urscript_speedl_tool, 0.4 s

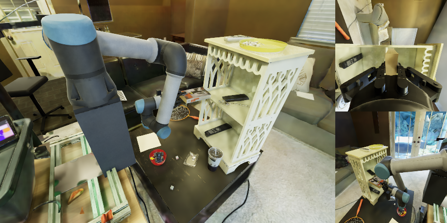R 90 471 815, 93 0 38, 0 -100 0, 28. Camera 907, -2 58 81, 100 3 0

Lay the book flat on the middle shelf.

speedl(in_tool([-0.001, 0.002, -0.001, 0.00, 0.00, 0.00]), a=5)
rq_move(255)
